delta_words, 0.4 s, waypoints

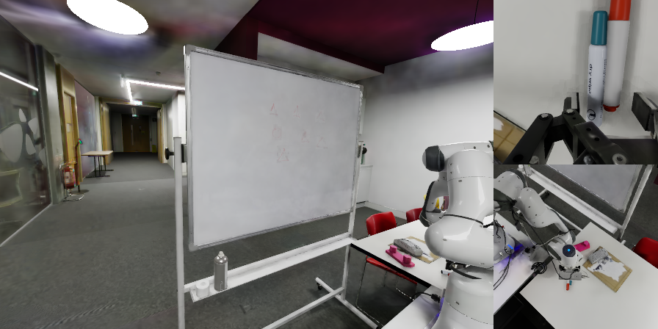R 1043 633 902, -2 100 -1, -40 -2 -92, 60. Camera 659, 0 14 99, 100 -3 0

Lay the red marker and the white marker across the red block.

R right 7 down 17 away 1 tipaway 1 tipright 1 close 40
